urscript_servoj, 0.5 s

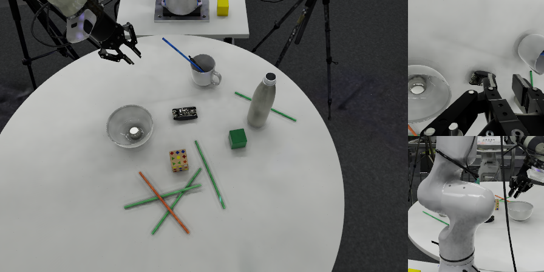R joints -21 8 -4 -124 29 116 -76, 489 -126 204, 0 45 -89, -57 73 37, 28. Camera 1081 95 828, -45 0 -89, 1 100 -1
servoj([-0.3735, 0.1340, -0.0641, -2.1658, 0.5007, 2.0284, -1.3253])
rq_move(175)

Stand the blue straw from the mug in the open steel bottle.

servoj([-0.4161, -0.1576, -0.1791, -2.5244, 0.8646, 1.9123, -1.7493])
